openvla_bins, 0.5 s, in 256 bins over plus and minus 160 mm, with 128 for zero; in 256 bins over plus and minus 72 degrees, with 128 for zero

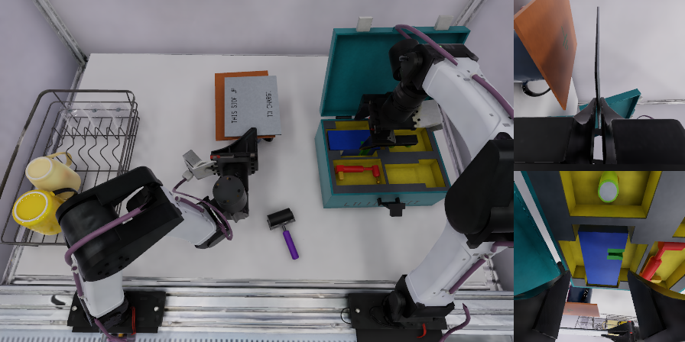R 259 -94 715, 0 35 94, 2 94 -35, 77. L -15 -87 679, -3 -92 40, 0 -40 -92, 4. Camera 728, 0 -43 -90

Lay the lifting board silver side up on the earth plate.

128 128 128 128 128 128 227 128 148 168 120 117 133 0
